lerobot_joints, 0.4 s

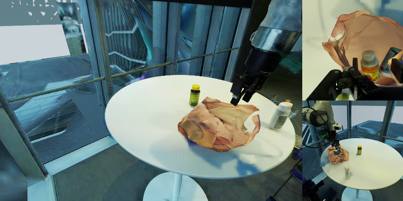R joints -7 -8 19 -143 5 142 13, 484 101 167, 15 5 -99, 8 99 7, 57. Camera 281 567 404, 75 -45 -48, -53 -85 -2
{"j1.pos": -7.4, "j2.pos": -8.5, "j3.pos": 18.9, "j4.pos": -142.8, "j5.pos": 5.2, "j6.pos": 141.6, "j7.pos": 13.1, "grip.pos": 66}

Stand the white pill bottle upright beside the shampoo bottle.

{"j1.pos": -7.2, "j2.pos": -10.7, "j3.pos": 22.1, "j4.pos": -151.8, "j5.pos": -0.2, "j6.pos": 159.0, "j7.pos": 17.1, "grip.pos": 66}
